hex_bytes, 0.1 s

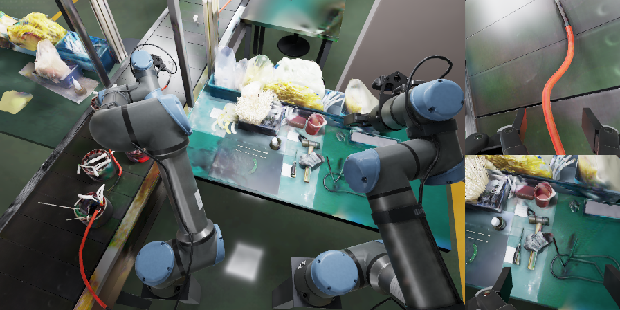R 388 636 499, 3 87 49, 100 0 -6, 87. L -391 945 963, -22 87 45, 77 44 -47, 56. Camera 1069, 1 85 53, 100 -1 0

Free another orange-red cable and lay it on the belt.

80080080080080080001A6B97DF7A87717736EC606
